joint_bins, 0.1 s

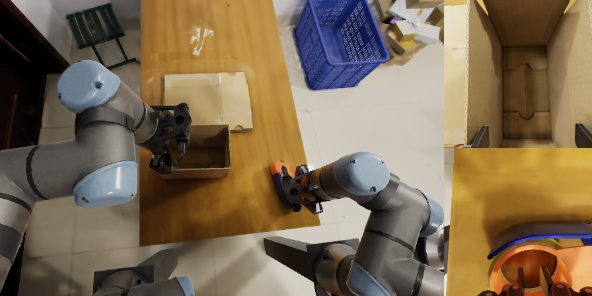R joints -37 -61 -155 -53 90 -45, 233 -216 49, 0 0 -100, 99 14 0, 20. L joints -86 -78 -128 -66 75 98, 368 130 159, -2 -26 -97, -100 7 0, 87. Camera 182 60 743, 29 -8 -95, -11 -99 5

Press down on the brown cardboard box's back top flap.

128 128 128 128 128 128 58 128 128 128 128 128 128 254
